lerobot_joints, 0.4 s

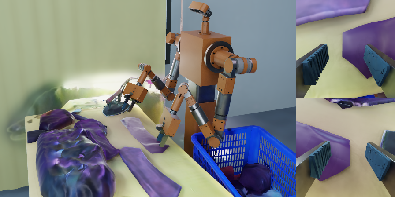R joints 106 -86 -94 -124 16 101 -9, 401 -213 67, 57 23 -79, 37 -93 0, 53. L joints -94 -95 133 -141 16 127 -22, 363 263 62, 37 -6 -93, -17 -99 0, 52. Camera 942 1678 850, -32 -88 -34, -94 34 0
{"right_j1.pos": 105.7, "right_j2.pos": -85.7, "right_j3.pos": -93.9, "right_j4.pos": -123.6, "right_j5.pos": 16.5, "right_j6.pos": 101.4, "right_j7.pos": -8.6, "right_grip.pos": 60, "left_j1.pos": -93.7, "left_j2.pos": -94.7, "left_j3.pos": 133.4, "left_j4.pos": -140.7, "left_j5.pos": 16.2, "left_j6.pos": 127.3, "left_j7.pos": -21.8, "left_grip.pos": 60}

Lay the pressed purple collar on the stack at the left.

{"right_j1.pos": 103.1, "right_j2.pos": -84.8, "right_j3.pos": -94.5, "right_j4.pos": -120.5, "right_j5.pos": 16.8, "right_j6.pos": 95.0, "right_j7.pos": -9.5, "right_grip.pos": 33, "left_j1.pos": -91.2, "left_j2.pos": -93.2, "left_j3.pos": 132.2, "left_j4.pos": -139.5, "left_j5.pos": 15.4, "left_j6.pos": 122.4, "left_j7.pos": -21.6, "left_grip.pos": 34}
